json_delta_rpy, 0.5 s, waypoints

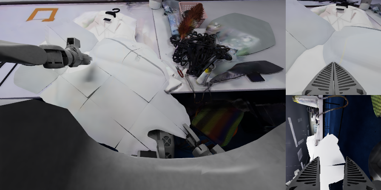R 56 -213 -40, 87 43 -22, -20 -10 -98, 77. L 476 376 114, 71 1 -70, 1 -100 0, 0. Base. Head 0 60. Camera -110 26 653, 50 1 -87, 0 -100 -1

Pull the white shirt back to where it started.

{"right": {"position": {"x": -1.7, "y": -1.8, "z": 11.2}, "rotation": {"roll": 0.5, "pitch": -1.0, "yaw": -0.3}, "grip": 0.61}, "left": {"position": {"x": -2.0, "y": -0.1, "z": -2.2}, "rotation": {"roll": 0.0, "pitch": 0.5, "yaw": 0.1}}, "base": {"forward": 0.1, "left": 0.0, "turn_left": 0.0}, "head": {"pan": 0.0, "tilt": -0.1}}
